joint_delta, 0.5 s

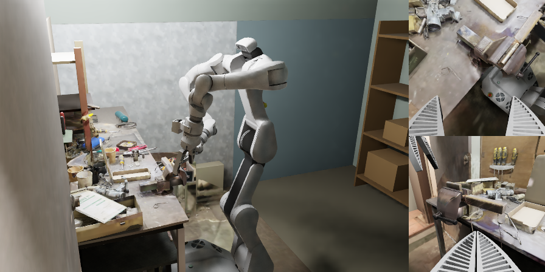R joints -14 -58 -142 -121 30 33 -57, 217 -12 64, 74 60 -30, 63 -77 1, 0. L joints -64 80 140 -126 -75 64 -17, 296 277 170, 17 -20 -97, -77 -64 -1, 119. Base. Camera 738 1708 863, -33 -88 -34, -93 35 0

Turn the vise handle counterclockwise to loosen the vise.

R310572662532475420437500 B500500500
